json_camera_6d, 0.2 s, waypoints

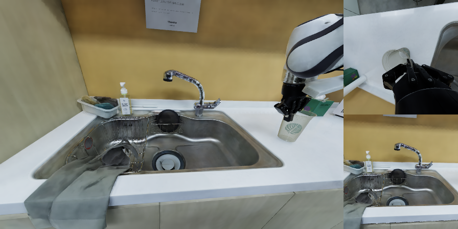R 511 16 477, 28 85 45, -95 30 2, 8. Camera 316, 5 -89 -44
{"arm": {"position": [0.511, 0.016, 0.477], "rotation": [0.119, 0.432, -0.894, -0.953, 0.302, 0.019], "gripper": 0.008}}

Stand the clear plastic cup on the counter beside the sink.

{"arm": {"position": [0.513, 0.018, 0.475], "rotation": [0.125, 0.442, -0.888, -0.954, 0.301, 0.015], "gripper": 0.008}}
